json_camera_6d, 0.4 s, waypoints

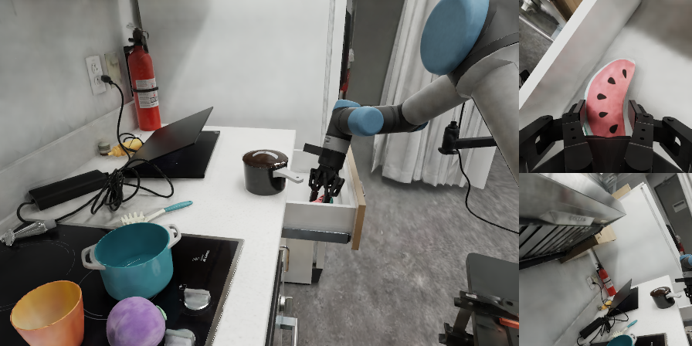R 181 83 995, -27 96 11, -45 -22 87, 48. Camera 614, 0 -89 -45
{"arm": {"position": [0.181, 0.083, 0.995], "rotation": [-0.855, -0.184, -0.486, -0.445, -0.223, 0.867], "gripper": 0.048}}

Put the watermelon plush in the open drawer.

{"arm": {"position": [0.181, 0.082, 0.995], "rotation": [-0.856, -0.187, -0.481, -0.440, -0.224, 0.870], "gripper": 0.067}}
